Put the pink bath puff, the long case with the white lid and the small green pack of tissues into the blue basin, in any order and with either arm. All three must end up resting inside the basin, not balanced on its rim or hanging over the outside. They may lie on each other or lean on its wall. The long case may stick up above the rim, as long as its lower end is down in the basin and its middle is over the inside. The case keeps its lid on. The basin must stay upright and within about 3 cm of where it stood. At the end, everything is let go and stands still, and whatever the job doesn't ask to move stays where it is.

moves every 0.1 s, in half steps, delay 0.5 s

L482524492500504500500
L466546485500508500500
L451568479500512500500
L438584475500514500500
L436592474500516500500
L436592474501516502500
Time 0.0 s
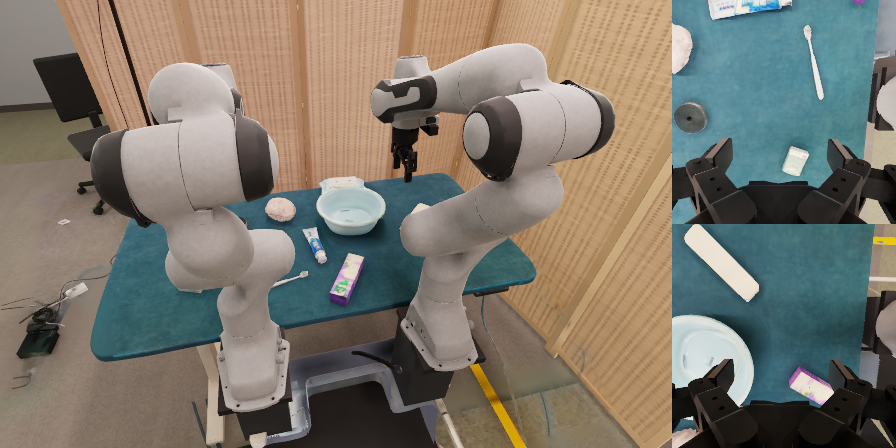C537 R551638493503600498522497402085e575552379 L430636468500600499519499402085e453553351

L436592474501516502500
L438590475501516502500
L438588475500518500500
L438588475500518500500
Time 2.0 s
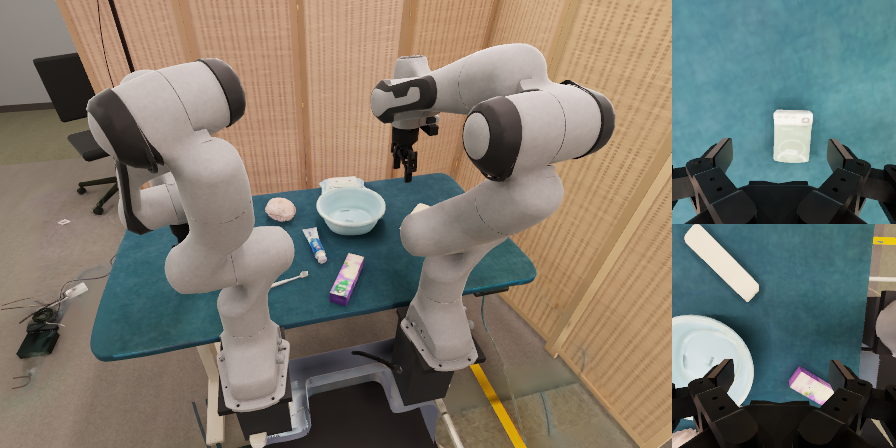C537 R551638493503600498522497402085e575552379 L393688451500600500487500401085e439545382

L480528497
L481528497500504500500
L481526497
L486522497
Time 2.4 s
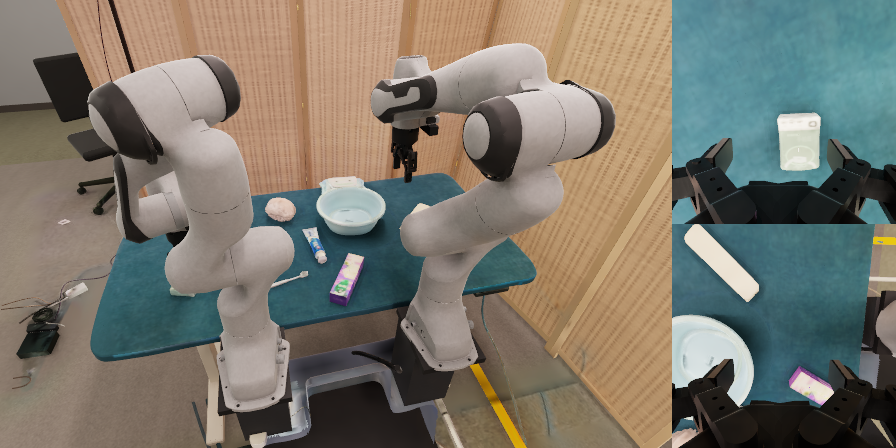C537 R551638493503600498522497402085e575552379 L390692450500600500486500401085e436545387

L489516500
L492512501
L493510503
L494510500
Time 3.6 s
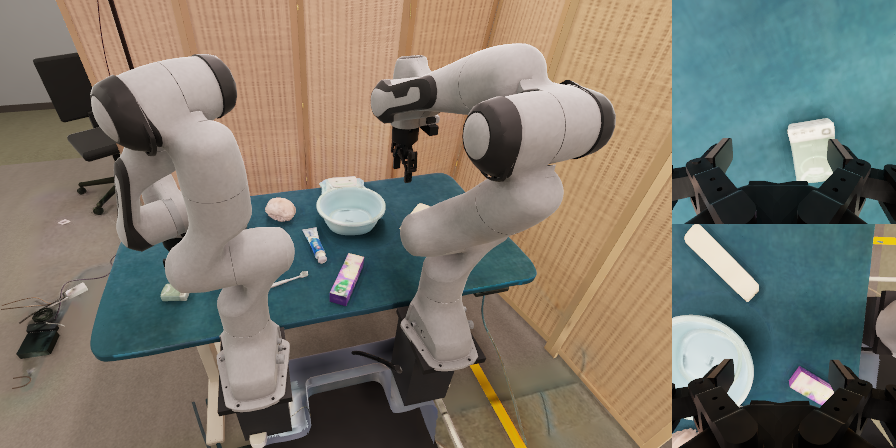C537 R551638493503600498522497402085e575552379 L386697449500600500484500401085e433545394

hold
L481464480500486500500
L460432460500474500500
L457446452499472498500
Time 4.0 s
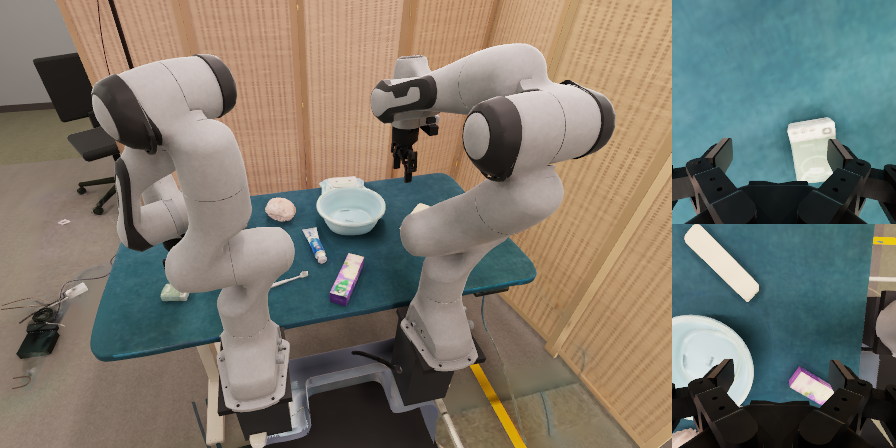C537 R551638493503600498522497402085e575552379 L386697449500600500484500401085e433545394

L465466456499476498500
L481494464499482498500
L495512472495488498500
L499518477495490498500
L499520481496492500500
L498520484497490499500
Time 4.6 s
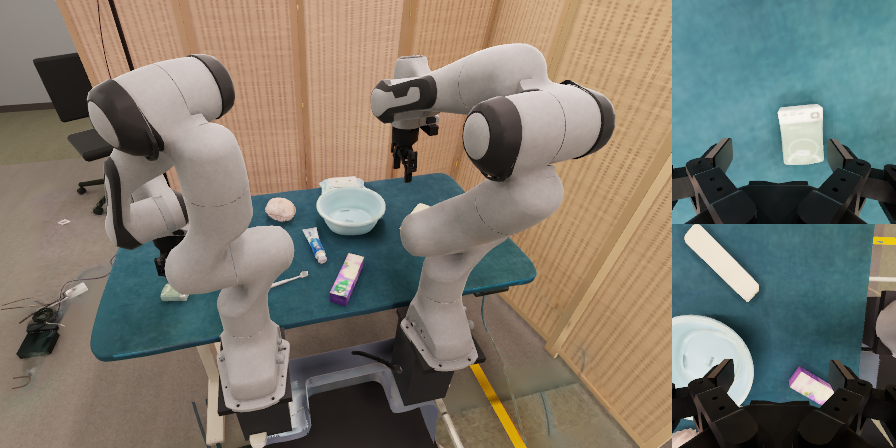C537 R551638493503600498522497402085e575552379 L380692446499600501493501400085e434545390

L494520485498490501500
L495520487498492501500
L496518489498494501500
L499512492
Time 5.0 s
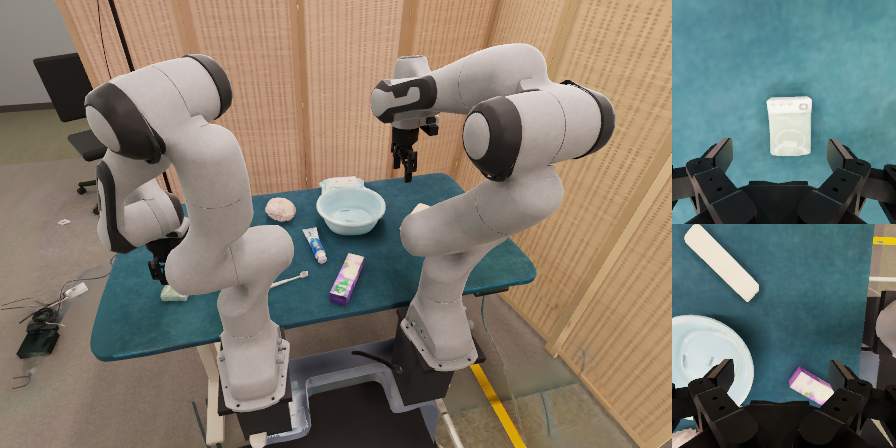C537 R551638493503600498522497402085e575552379 L378693442500600500498500400085e434545389

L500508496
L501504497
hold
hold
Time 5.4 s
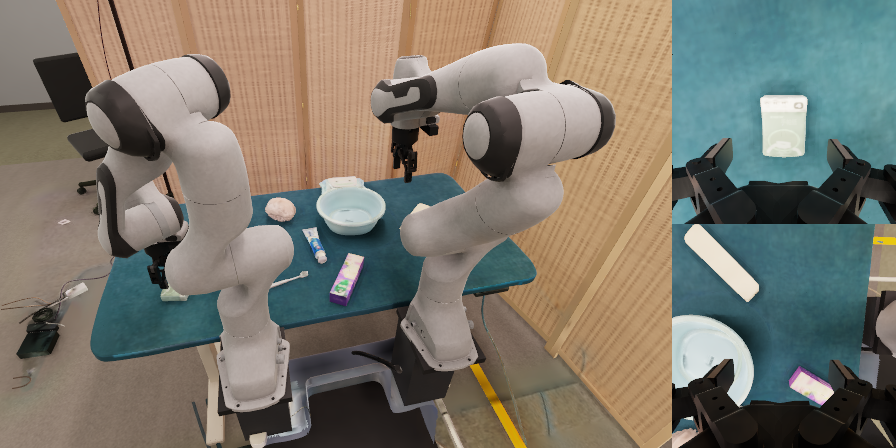C537 R551638493503600498522497402085e575552379 L377695441500600500502500400085e432545391

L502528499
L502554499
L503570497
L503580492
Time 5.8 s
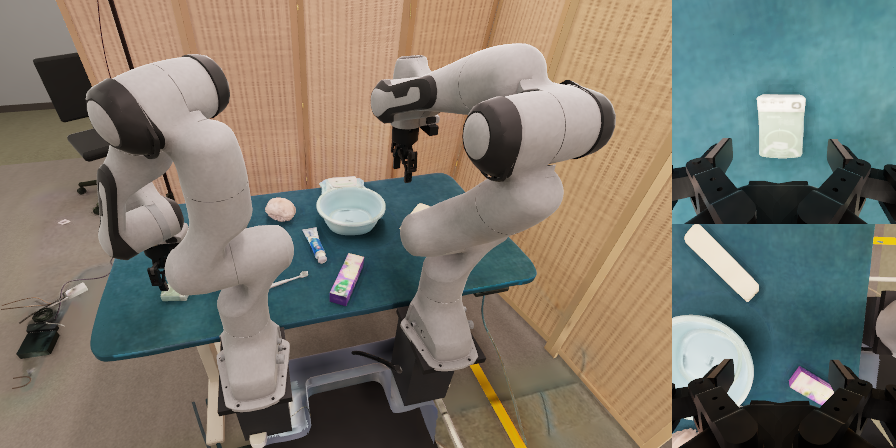C537 R551638493503600498522497402085e575552379 L377696440500600499503499400085e432546393

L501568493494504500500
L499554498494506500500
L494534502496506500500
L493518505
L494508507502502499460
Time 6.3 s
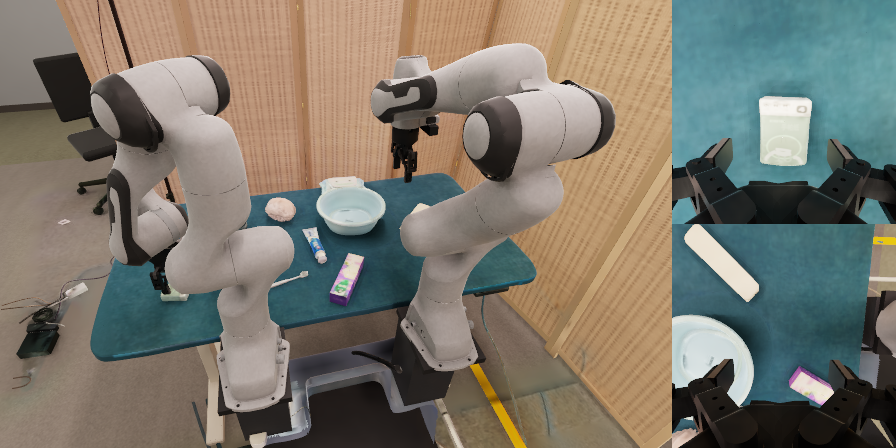C537 R551638493503600498522497402085e575552379 L377701440500600502505502400085e430547400

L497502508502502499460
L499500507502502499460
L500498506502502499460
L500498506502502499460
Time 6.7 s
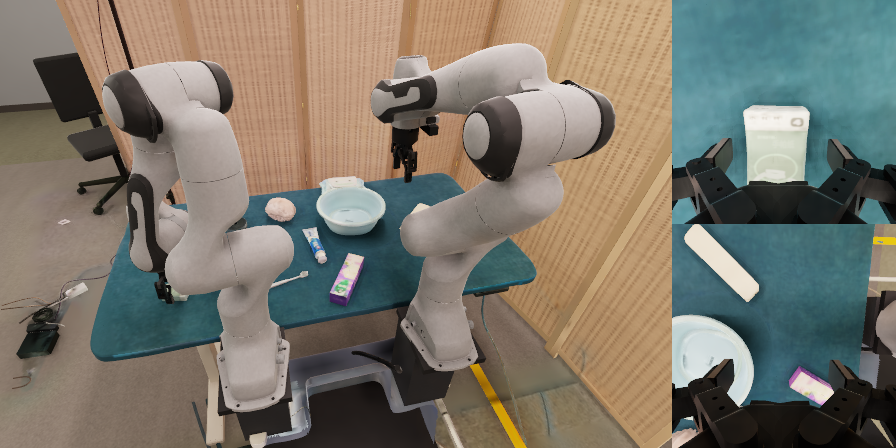C537 R551638493503600498522497402085e575552379 L377709439500600499503499400085e427550412

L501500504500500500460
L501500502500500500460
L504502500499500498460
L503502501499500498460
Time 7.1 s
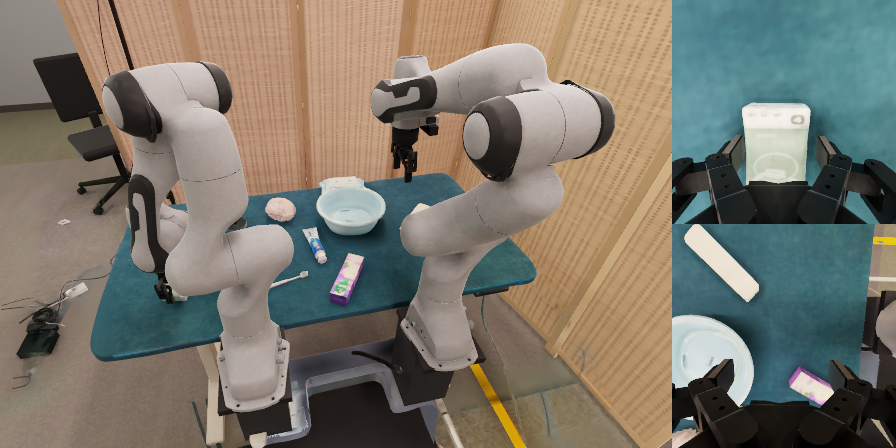C537 R551638493503600498522497402085e575552379 L377710439500600499503499400056e426551413

L502502499499500498460
hold
hold
hold
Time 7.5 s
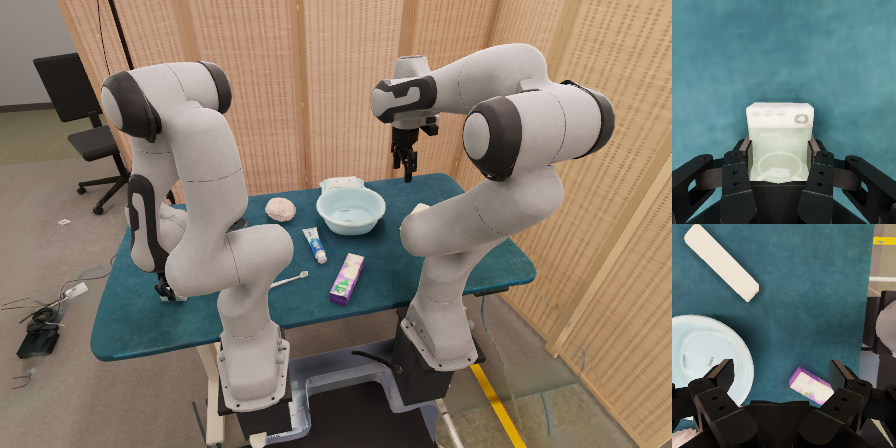C537 R551638493503600498522497402085e575552379 L377709440500600500502500400044e426551413

hold
L502472499
L502444499
L503416501
L509394505506494498490
L518412508507494497490
L523438508509494496490
L525466503507494497490
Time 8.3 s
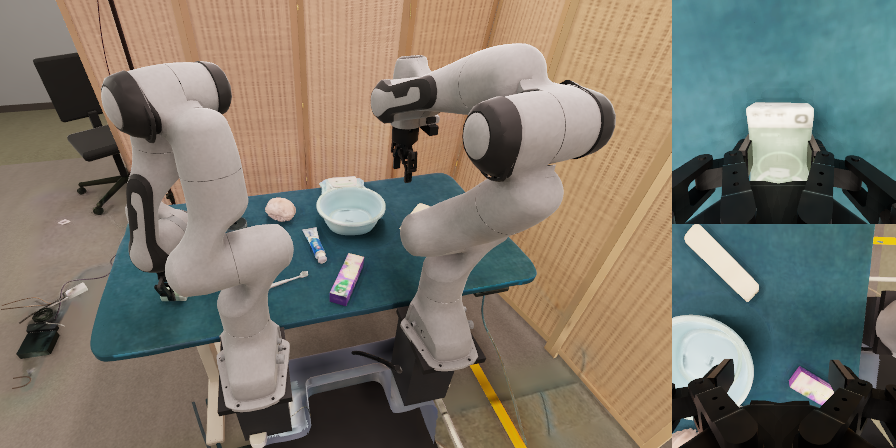C537 R551638493503600498522497402085e575552379 L376709439500600499501499400044e426550411

L525484497506496498490
L523492493
L519494494
L516492496
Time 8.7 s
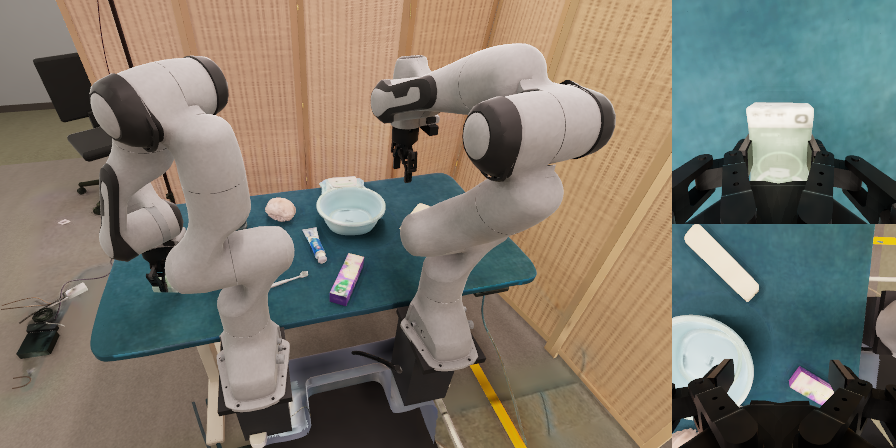C537 R551638493503600498522497402085e575552379 L374698440499600497500497400044e429547398

L511492500
L508494503
L503496503
hold
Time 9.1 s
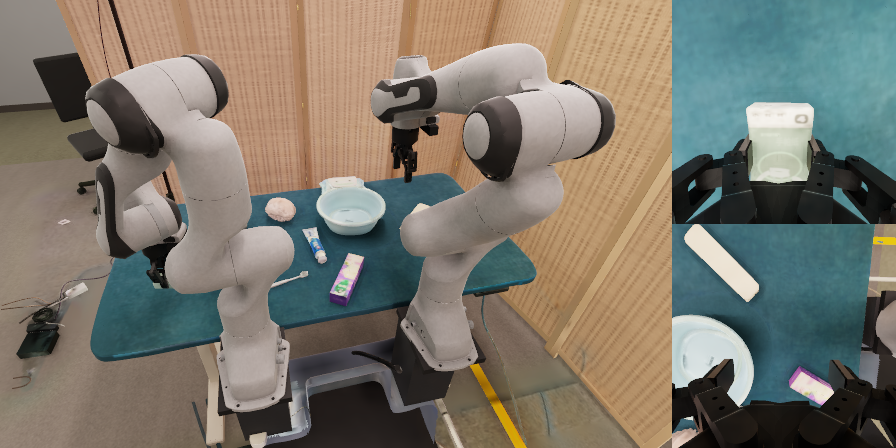C537 R551638493503600498522497402085e575552379 L375696440499600498501498400044e431546393

hold
L498504501
L498504501
L497504499
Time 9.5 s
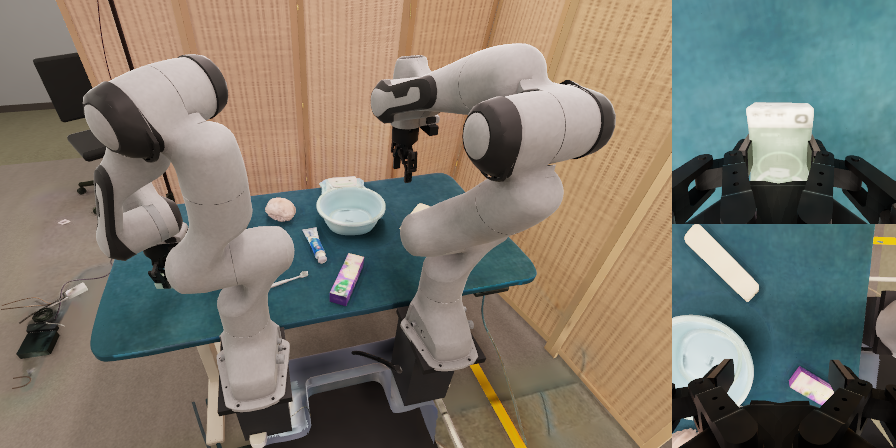C537 R551638493503600498522497402085e575552379 L377695439500600500503500400044e432545390

L497504499
L497504499
L497504499
L496504500
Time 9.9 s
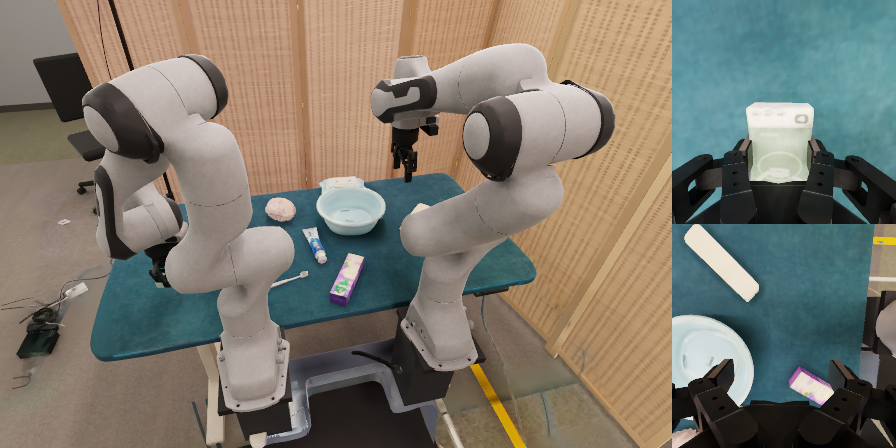C537 R551638493503600498522497402085e575552379 L377695440500600501502501400044e432545389

L496502500
L496502501
L494500502
L494498502
L497498503
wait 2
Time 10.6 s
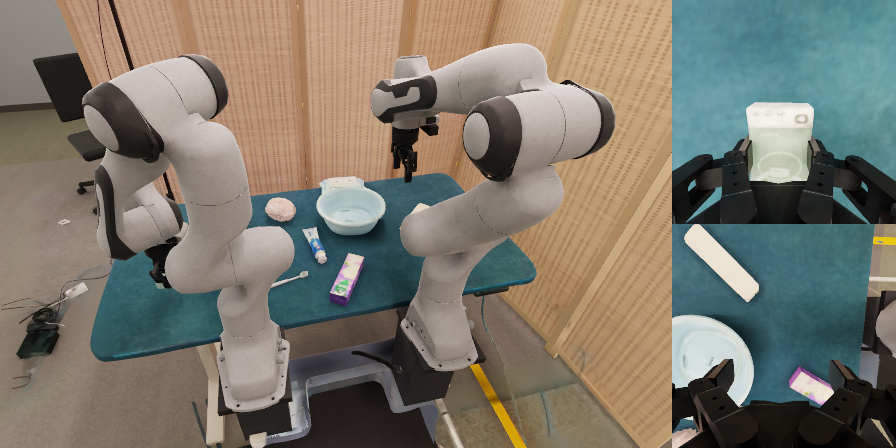C537 R551638493503600498522497402085e575552379 L377695439500600500502500400044e432545390

hold
hold
L530474520
L559446539
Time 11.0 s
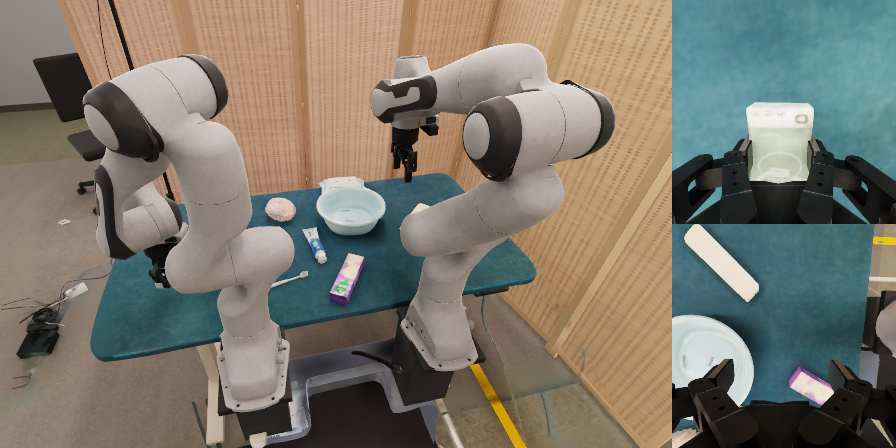C537 R551638493503600498522497402085e575552379 L377695440500600500502500400044e432545390

L579436552
L588434558
L589442551
L591456543
L592468541
L592474541
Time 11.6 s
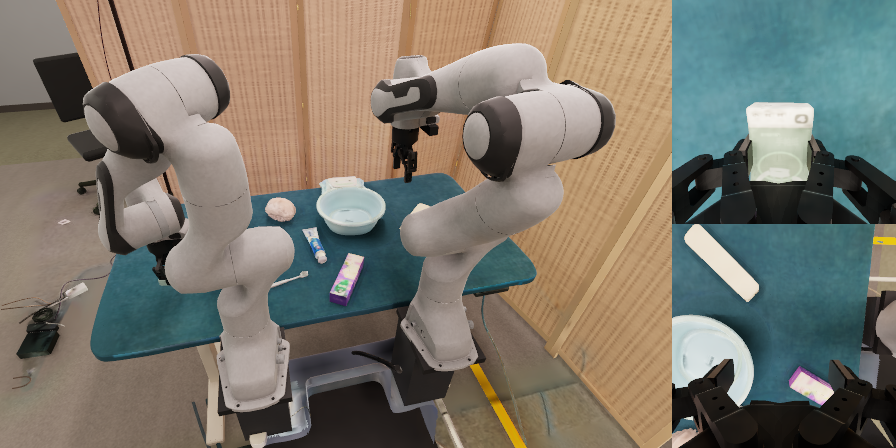C537 R551638493503600498522497402085e575552379 L380693443500600498503498400044e433545388

L592480543
L593484545
L592488543
L591490543
